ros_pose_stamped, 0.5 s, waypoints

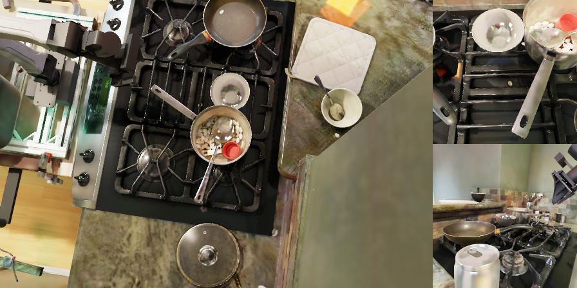R 329 -5 214, 73 0 -69, -1 -100 -1, 74. Camera 627 -425 1582, -3 18 -98, 99 15 0
pose: {position: {x: 0.3289, y: -0.0045, z: 0.2145}, orientation: {x: -0.918, y: 0.009, z: -0.395, w: 0.004}}
gripper: {position: 0.0740}

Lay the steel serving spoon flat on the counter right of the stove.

pose: {position: {x: 0.3562, y: -0.0454, z: 0.2228}, orientation: {x: -0.887, y: 0.073, z: -0.452, w: 0.055}}
